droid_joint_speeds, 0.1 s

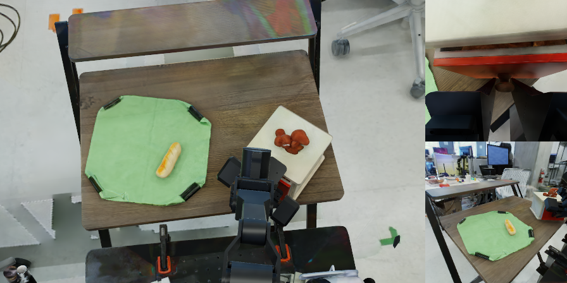R joints -10 98 42 -2 8 30, 362 -88 47, 50 -23 -84, -62 -77 -16, 17. Camera -125 57 1204, 47 -3 -88, -6 -100 0

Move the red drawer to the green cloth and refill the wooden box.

[0.02, -0.06, -0.08, 0.02, 0.00, 0.01, 1.00]
